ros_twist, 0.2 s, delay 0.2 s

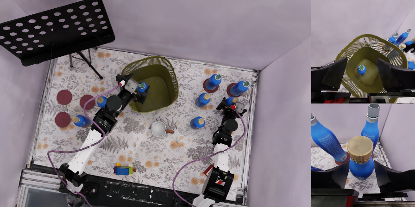R 571 -413 122, 96 -18 -20, -18 -98 0, 74. L 550 50 352, 87 -45 -19, -46 -89 1, 87. Camera 300 -60 1547, 14 2 -99, 16 -99 0

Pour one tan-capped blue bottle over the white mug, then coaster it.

right_twist: {linear: {x: 0.001, y: 0.000, z: 0.003}, angular: {x: 0.00, y: -0.02, z: 0.00}}
right_gripper: {position: 0.053}
left_twist: {linear: {x: -0.206, y: 0.061, z: -0.017}, angular: {x: 0.00, y: 0.01, z: -0.49}}
left_gripper: {position: 0.087}
